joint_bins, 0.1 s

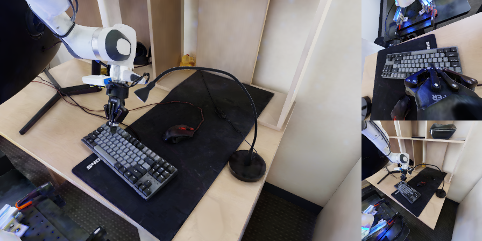R joints 15 32 -2 -111 -4 108 26, 447 78 54, -55 -21 -81, 12 94 -32, 0. Camera 88 -464 609, 62 44 -65, 58 -82 0

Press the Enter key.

125 126 126 123 126 131 124 1
